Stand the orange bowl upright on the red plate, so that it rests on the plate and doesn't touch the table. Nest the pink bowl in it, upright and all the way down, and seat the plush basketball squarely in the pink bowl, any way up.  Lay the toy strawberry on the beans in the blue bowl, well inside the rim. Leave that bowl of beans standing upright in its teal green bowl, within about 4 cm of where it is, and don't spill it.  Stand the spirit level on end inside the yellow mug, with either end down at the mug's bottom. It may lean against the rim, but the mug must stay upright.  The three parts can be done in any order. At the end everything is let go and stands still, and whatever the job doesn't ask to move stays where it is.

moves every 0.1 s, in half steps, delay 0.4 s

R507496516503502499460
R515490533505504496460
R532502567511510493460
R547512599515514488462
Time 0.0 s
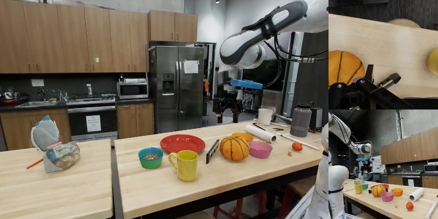C514 R563564421496597475411485456088e631466343

R558530627518518485472
R562542639518520483482
R562554647517522480493
R561560646518522478500
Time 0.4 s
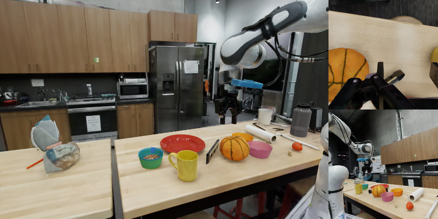C514 R566564427497598479410488458054e630466344

R559566644518522478500
R559568644516522477500
R558572642516524477500
R557574643516524477500
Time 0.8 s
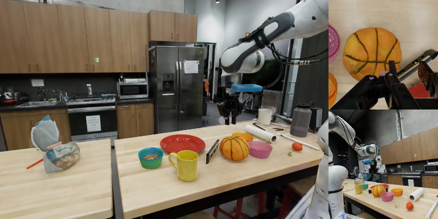C514 R576571446503599488406499466036e625465352

R556578638516524477500
R552580633515524476500
R542576611513520480500
R531570590512518481500
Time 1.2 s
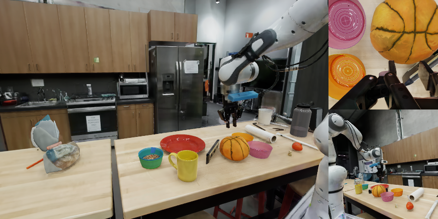C514 R585582464512599496403511477037e618465366

R519546561507512488500
R511522540505508491500
R505502526505504496500
R505490522505502496500
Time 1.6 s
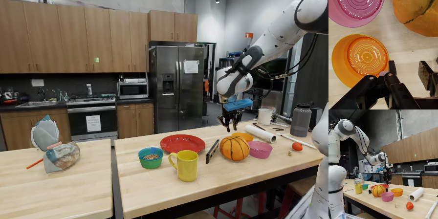C514 R592594479521598500403521487037e613469380

R506488518505502496500
R508490514
R506494509
R504498505
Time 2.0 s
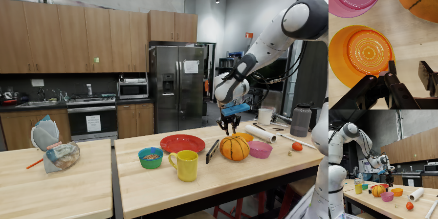C514 R592598482523597501403523490037e610471386

hold
hold
hold
hold
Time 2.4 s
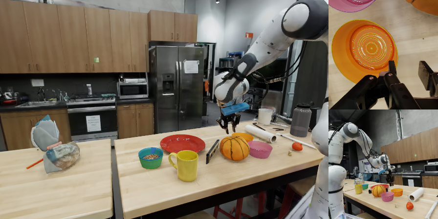C514 R593596484524597502403524491037e610471386

R510516499
R517528499
R519530500
R516534501
R512534500
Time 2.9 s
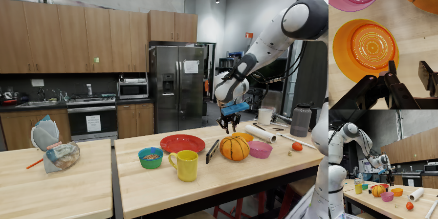C514 R593597484525597502404525491037e610471386

R507532500
R508530498
R507526497
R508524495
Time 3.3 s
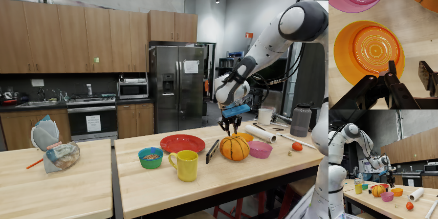C514 R596601484526597501404526491037e609472388

R508524495
R509522494
R506518494
R504512493
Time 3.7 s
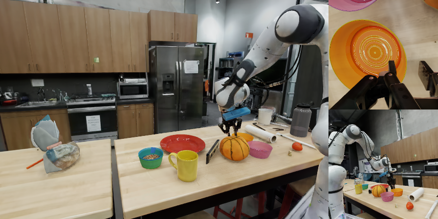C514 R597604485526597501404526491037e609474391

R504506493
R502504492
R502502492
R502502492
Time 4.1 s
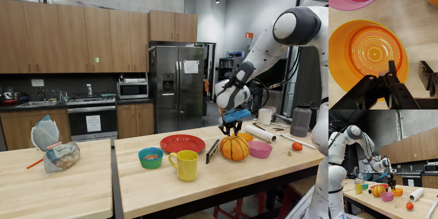C514 R597607485526597501404526491037e608474392

R502500492
R501496494
R499494494
R498492496
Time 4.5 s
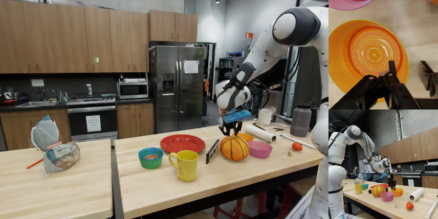C514 R598608485525597502404525491037e608474392

R497494498
R497496498
hold
hold
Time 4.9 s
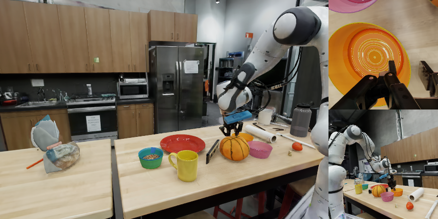C514 R598608484525597502404525491037e609474392

hold
hold
hold
hold
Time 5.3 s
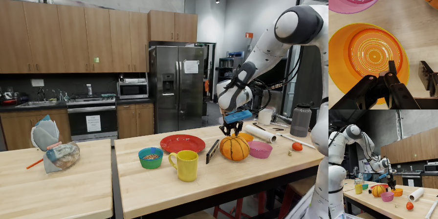C514 R597607484525597503404525491037e609474391

R502502501500500500464
R502502501500500500464
R500502500500500500467
R500502500500500500477
R500502500500500500488
hold
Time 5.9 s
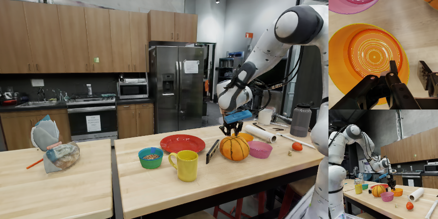C514 R598607484525597502404525491023e609474391

hold
R499480502
R499460502
R494416501500504500498
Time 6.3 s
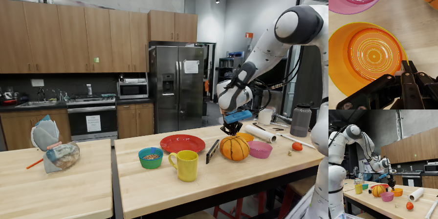C514 R598607484525597502404525491002e609473390

R491378499498508499498
R459356498499512502498
R427348497499516502498
R385374492498516503498
R357402492498518503498
R338436492496518502498
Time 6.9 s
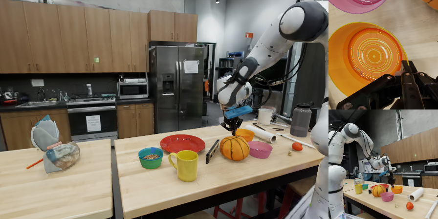C514 R598596485526597502404526493002e611471386

R332460495496518502498
R328480500493518503498
R326492503493518503498
R324500507493520503498
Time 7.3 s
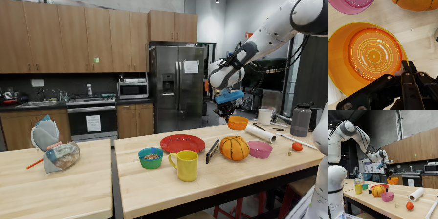C514 R581578483526597502403526501002e610469381

R323502508493520503498
R322504507492520502498
R319508508492518502498
R319520508493518500498
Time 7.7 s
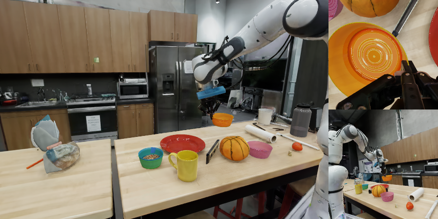C514 R558574481525597501404525509002e603472384

R319534508494518501498
R331566506494518501498
R344592505492518502498
R384614506492518502498
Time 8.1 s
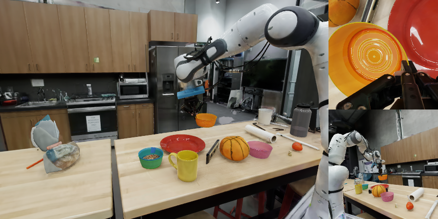C514 R534574480525597499405525517002e592480392

R417626505492516502498
R449608506493514503498
R468584506495510504498
R480560506497506505498
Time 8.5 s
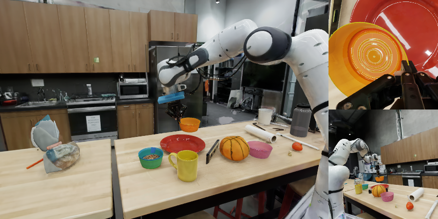C514 R513584480525597497406525524002e581491399

R488544504497504505498
R492540502497502505498
R496542500
R495534497
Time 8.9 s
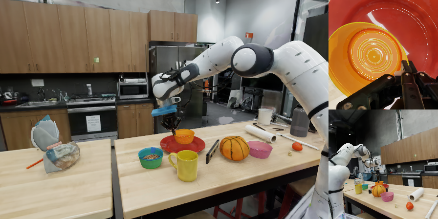C514 R510599481526596494408527528002e575499404

R493526496
R491516495
R490510494
R490508494
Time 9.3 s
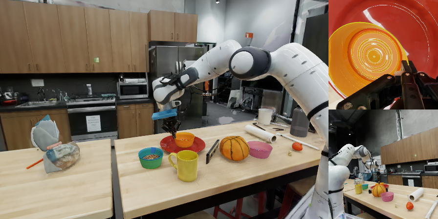C514 R511604482525596493408526529002e575501405

R490508494
R491508495
R495506497
R495504497
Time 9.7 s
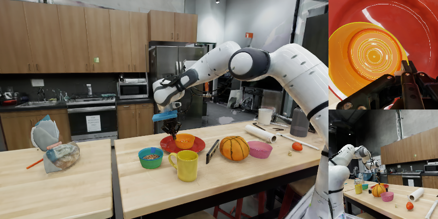C514 R511605482525597493408526529002e575502405

R498502499
hold
hold
hold
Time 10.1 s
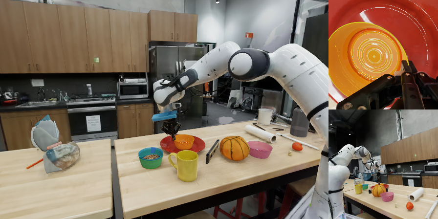C514 R510606481524597492408525530002e574502405

hold
R500500500500500500532
R500500500500500500532
R500500500500500500529
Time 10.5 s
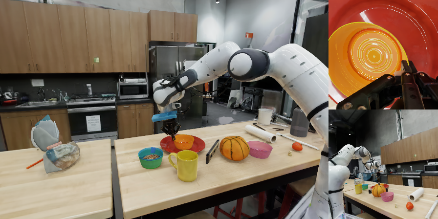C514 R510606481524597492408525529002e574502405

R500500500500500500519
R500500500500500500510
hold
hold
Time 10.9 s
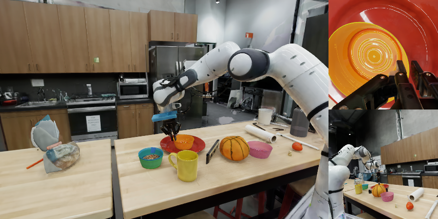C514 R510606481524597492408525529025e574502405

R494478501
R489456503
R502416501500508500500
R515380498500514500500
R566378489499520497500
R610388481499526497500
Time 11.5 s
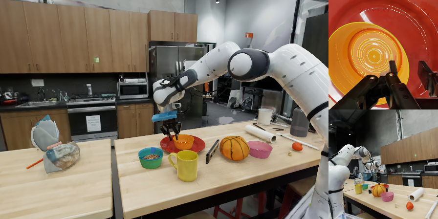C514 R509605481523597492407524529035e574501405

R652418471499532497500
R678446459497534498500
R688466451497534498500
R683476446500534500500
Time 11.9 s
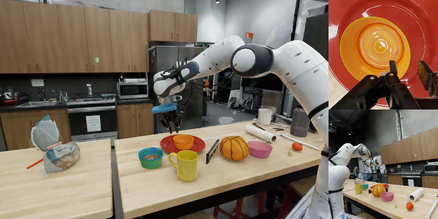C514 R513591483522597492409523534035e578496402

R678482443502532501500
R674484443502532501500
R671486443502532501500
R670486445502532501500
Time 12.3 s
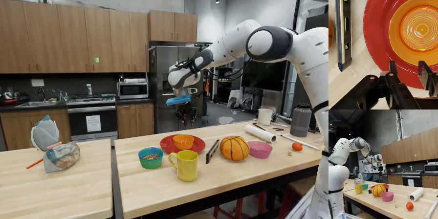C514 R538585482522597487415526547035e590484396

R666488448503532502500
R664490451503532502500
R663498453504530500500
R662504454504530500500
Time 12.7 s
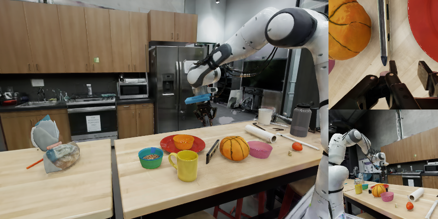C514 R564584477521596483423526558035e601475389

R655522459504528500500
R647538464504526498500
R607554472504520498500
R569566479503514495500
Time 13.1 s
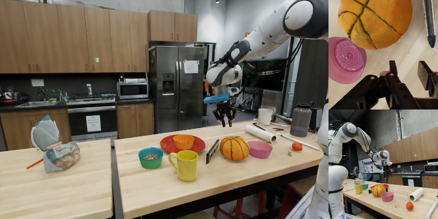C514 R589584473516597480433526570035e611470382

R532546487503508495500
R510526495
R502508501
R501498506
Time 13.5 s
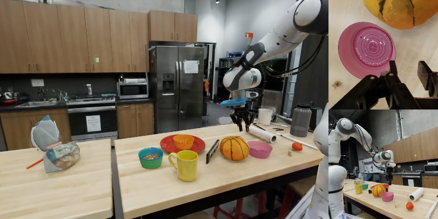C514 R608592469512597479443525579035e616468380

R501496506
R502496504
R502496504
R501496503
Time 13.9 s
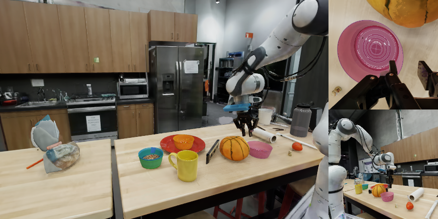C514 R609596467512597479444525579035e616469380

R501496503
R501496503
R502496501
R502496501
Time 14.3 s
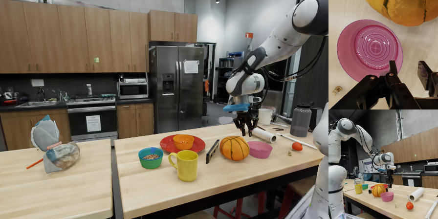C514 R609595468514597479445525580035e616469380

R502496501
R505514496
R507530493
R505534491
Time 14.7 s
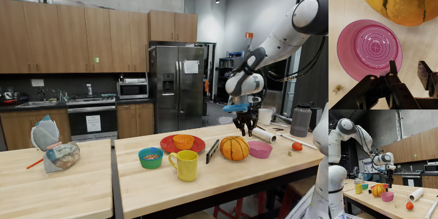C514 R609595468515597480445525580035e616469380

R506542487
R506544487
R506542487
R505540489
R505536489
R505534489
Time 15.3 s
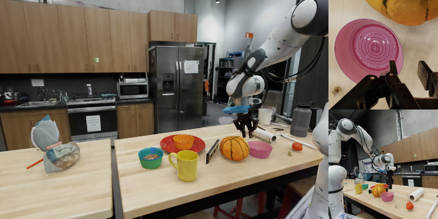C514 R610599467515597480445525580035e615469381

R505532489
R505532489
R504526490
R502520492
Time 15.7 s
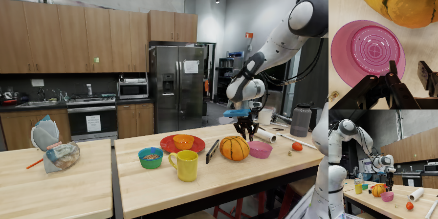C514 R610603466515597480445525580035e615470383

R501514494
R501512494
R500510496
R500508496
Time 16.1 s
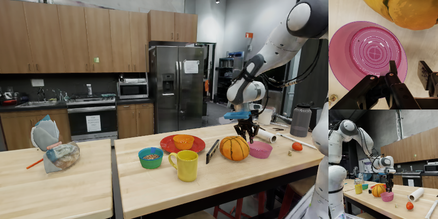C514 R611605466515597480445525580035e614470384

R499504497
hold
hold
hold
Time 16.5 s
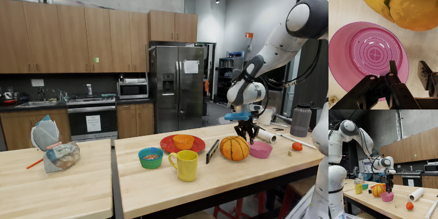C514 R611606465515597480445525580035e614470384

hold
R497500501501498503466
R497500501501498503466
R498500499499500502469
R499500497499500502479
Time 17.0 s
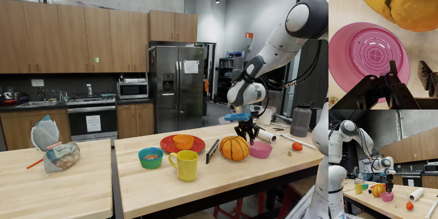C514 R611607465515597480445525580035e614470384

R499500497499500502490
hold
hold
hold
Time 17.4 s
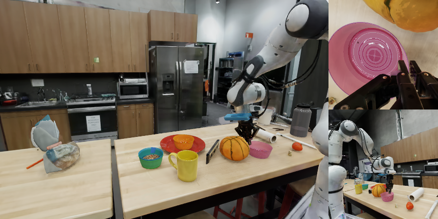C514 R611607465514597480445525580003e614470384

R501478498
R501456498
R498412499
R498372499
R493338503
R488318504
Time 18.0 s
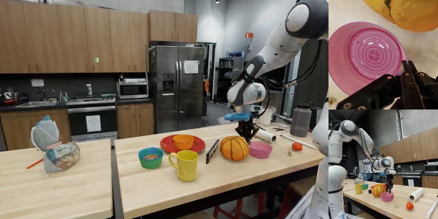C514 R611606465514597480444524579002e615470383

R472318507500496496498
R457322509501496494498
R434340516500496493498
R415354523501498491498
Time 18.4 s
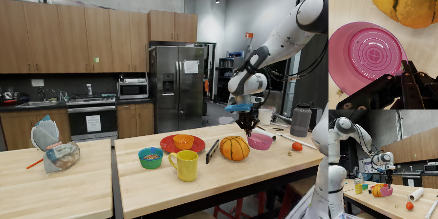C514 R610589465512597479445524580002e618467376

R392380530499502490498
R375398536498504492498
R359422542497504493498
R350442549497504493498
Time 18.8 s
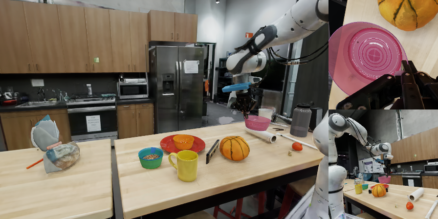C514 R601564467511597481441522578002e620465368

R345460553495506492498
R342470555495506492498
R338476557495506492498
R338478557498506492498
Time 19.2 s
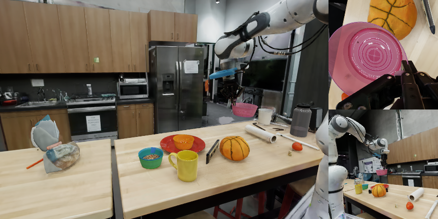C514 R582550470512598482440521577002e616466371

R335486558498506492498
R333492557498506492498
R336514556497506493498
R339534556497506493498
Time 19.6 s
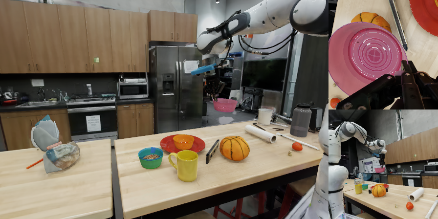C514 R559547475512598481439522576002e606471382

R354568553497506493498
R368596550500506493498
R398624540500506493498
R419640532500506493498
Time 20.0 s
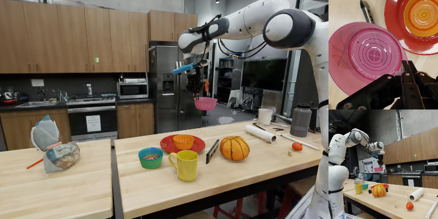C514 R535548481513597481439523576002e593481394

R445648525502506497498
R461648521504506498498
R475626513504508498498
R486604503502508497498
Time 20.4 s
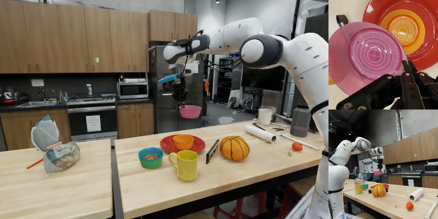C514 R520564485515597479439525575002e582494404

R492562498502506497498
R493528496502506497498
R493506496504506498498
R493496496503506499498
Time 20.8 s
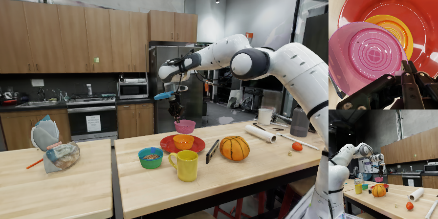C514 R516586488515597480439525575002e578501408

R494496494503506499498
R496496495504506498498
R497496493502506497498
R499496494
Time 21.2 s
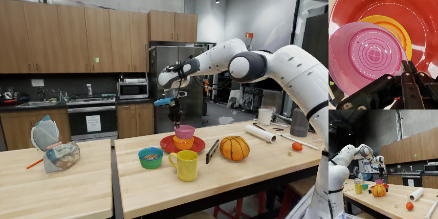C514 R515590488515597479439525575002e577503409

R502498497
R507498500
R509498501
R509500501
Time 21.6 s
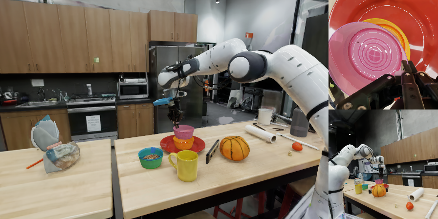C514 R514589488514597480441525577002e577503408

R507500500
R506500499
R503500499
hold
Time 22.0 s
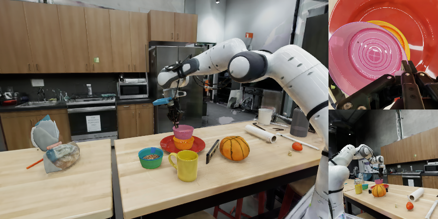C514 R514589488515597480441525577002e577503408

hold
R503516499
R502530501
R502532501
R499538506
R495540509
R493540512
